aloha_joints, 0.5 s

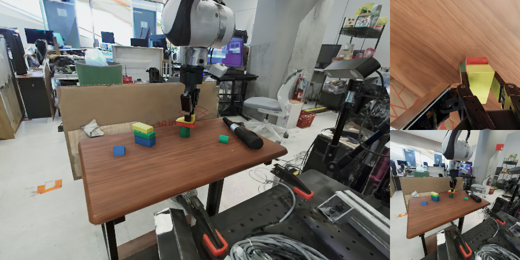R joints -1 34 0 -106 -1 140 -45, 645 -4 76, 0 0 -100, -72 70 0, 29. Camera 112 300 294, 78 -48 -40, -50 -86 7
[-0.010, 0.586, 0.002, -1.845, -0.025, 2.442, -0.791, 0.35]

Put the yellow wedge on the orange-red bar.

[-0.010, 0.588, 0.002, -1.843, -0.025, 2.441, -0.791, 0.55]
